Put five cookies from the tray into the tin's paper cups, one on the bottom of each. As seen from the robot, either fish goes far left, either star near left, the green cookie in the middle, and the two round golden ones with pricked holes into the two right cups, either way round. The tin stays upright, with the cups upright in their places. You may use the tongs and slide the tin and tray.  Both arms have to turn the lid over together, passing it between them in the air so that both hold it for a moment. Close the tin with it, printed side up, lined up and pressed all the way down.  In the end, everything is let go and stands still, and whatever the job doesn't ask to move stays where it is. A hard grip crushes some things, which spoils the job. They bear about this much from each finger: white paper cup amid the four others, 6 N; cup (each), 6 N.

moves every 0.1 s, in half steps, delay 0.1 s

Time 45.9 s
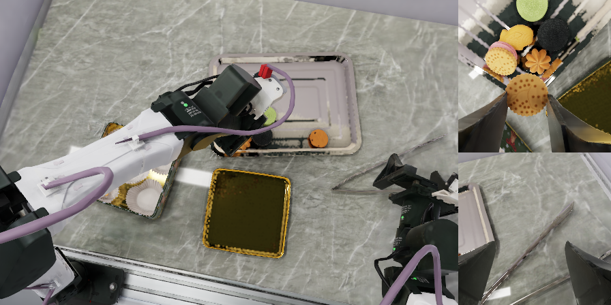C576 R590663284537518591592509462083 L499670303537587532563502423046

L414454479503516495490
L411458476504516497490
L411462474502516498490
L408468472502516498490
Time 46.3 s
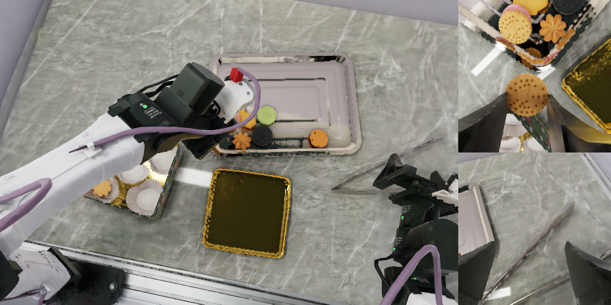C576 R590663284537518591592509462083 L485668300536589529560502420046

L410474472502516498490
L417480472502516498490
L445480479503514495490
L459488482503514495490
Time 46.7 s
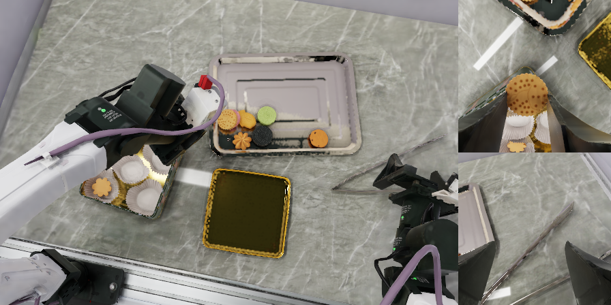C576 R590663284537518591592509462083 L472667297535590525557501418046

L466494485505512493490
L464500485503510493490
L467496488505508493490
L481490496508508490490
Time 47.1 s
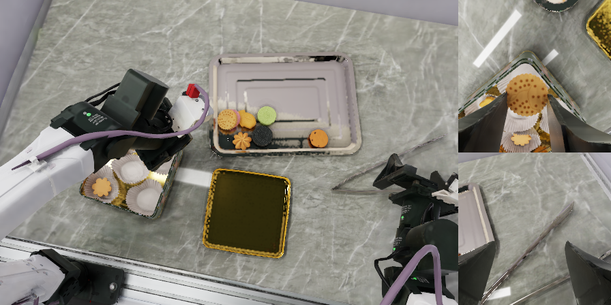C576 R590663284537518591592509462083 L465670294534592521554500416046

L489490496508506490490
L494492499508506490490
L495492503510504490490
L497490507512504487490
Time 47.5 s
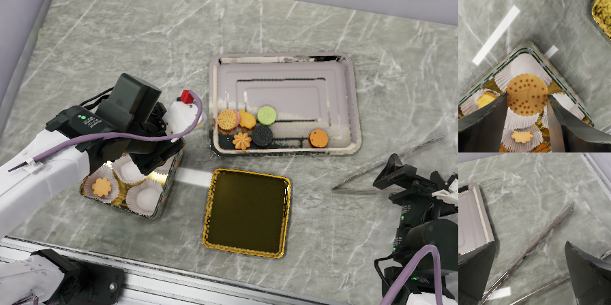C576 R590663284537518591592509462083 L462672292533593519552499415046

L495492507512504487490
L500486510512504487490
L504478511514502487490
L509474512514502487490
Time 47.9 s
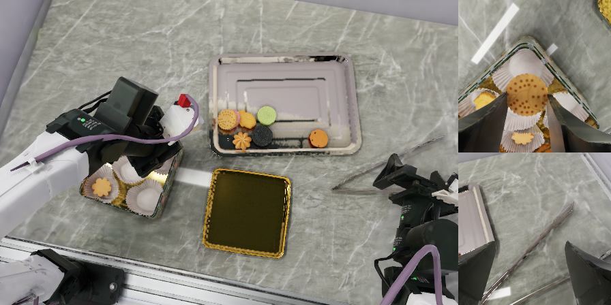C576 R590663284537518591592509462083 L461675292532593518552499414046

L508474511512502487490
L508476509512502487490
L508476509512502487490
L506478509510502490490
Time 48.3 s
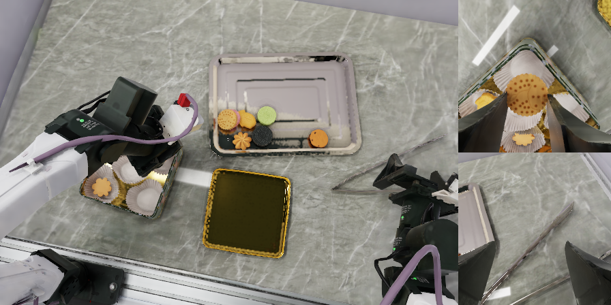C576 R590663284537518591592509462083 L461674292534592519551499414046

L506484507507502492490
L503494505
hold
hold
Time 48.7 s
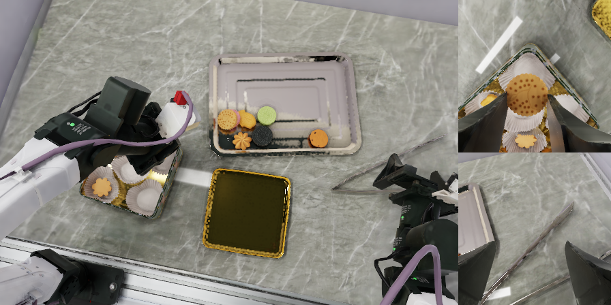C576 R590663284537518591592509462083 L462671293538590523551501414046

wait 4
L498516500
L498528500
L498544500
L498554498
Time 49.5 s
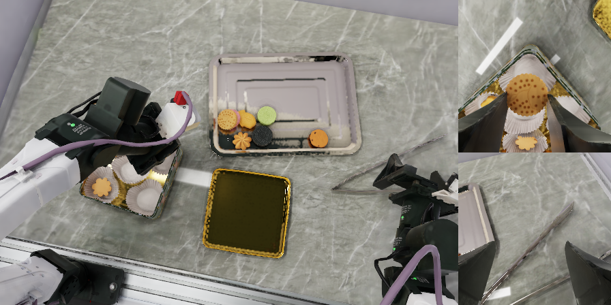C576 R590663284537518591592509462083 L462673293538589523550500414046

L500552502
L501546506
L504536509
L504532509
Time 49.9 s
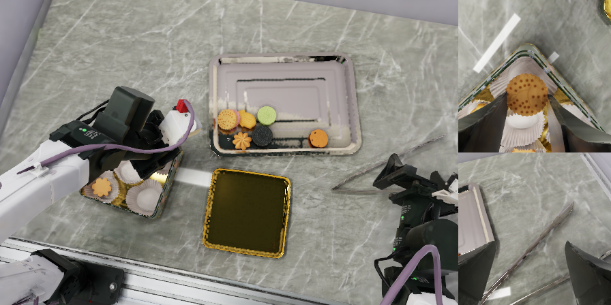C576 R590663284537518591592509462083 L461681292537590521550499414046

L504526507
L503522504
L500514502
L500510502
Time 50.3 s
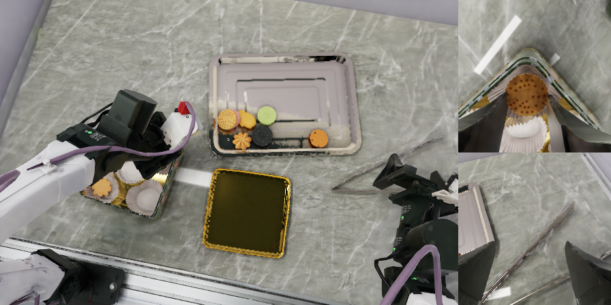C576 R590663284537518591592509462083 L462684293538590522550500414046

L500506500
L500508500
L498508498500500502514
L498508498500500502506
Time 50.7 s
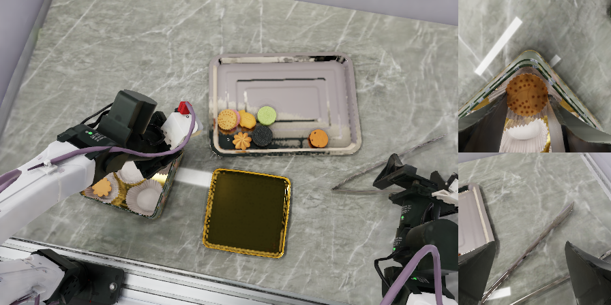C576 R590663284537518591592509462083 L462684294538589523550501414046

L497506496
L498504498500500502495
hold
hold
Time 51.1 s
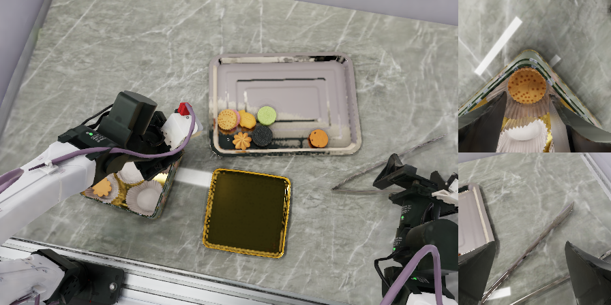C576 R590663284537518591592509462083 L462685293538589523550501414051

hold
L497480496
L495456495
L495416495
L496374499504502497500
L527354521511508492500
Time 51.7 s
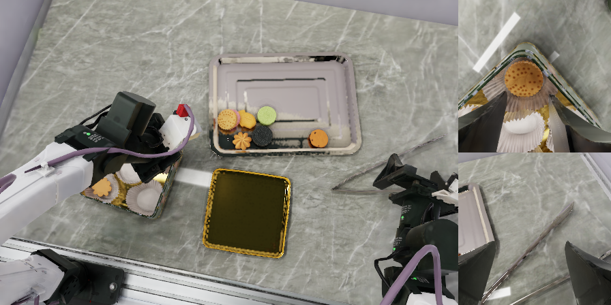C576 R590663284537518591592509462083 L461681292537590521550500414051

L549362531512514487500
L568416531508518488514
L577464529506520489514
L583498526504522489510
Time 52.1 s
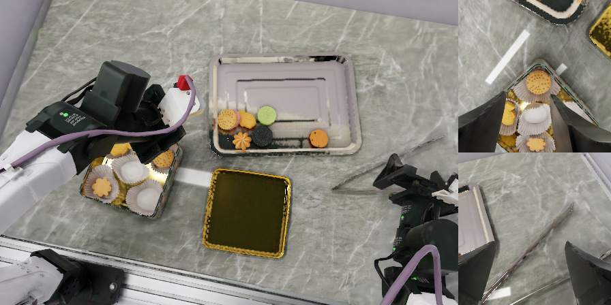C576 R590663284537518591592509462083 L467663299543586528547505412059

L587504535507522484500
L597492553516520478500
L603482564521520475500
L605486564523520475500
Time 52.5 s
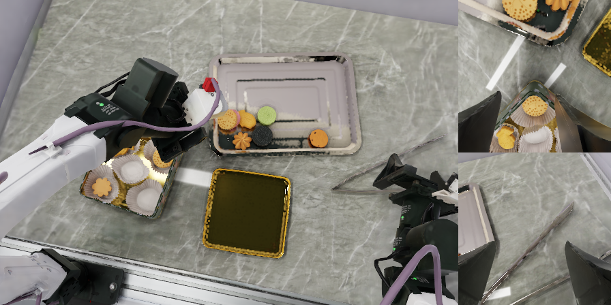C576 R590663284537518591592509462083 L476670302547585523539503408064

L602492560521520475500
L591490555520518477500
L579492547516516478500
L570488541516512480500
